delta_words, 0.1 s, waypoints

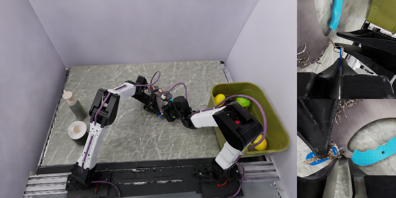R 85 851 477, -54 62 57, 74 2 67, 18. L 48 834 479, 84 46 -29, 47 -88 -3, 4. Camera 881, -1 82 57, 100 2 0

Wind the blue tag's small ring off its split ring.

R left 1 up 7 away 4 tipaway 1 open 1 L tipaway 0 close 4
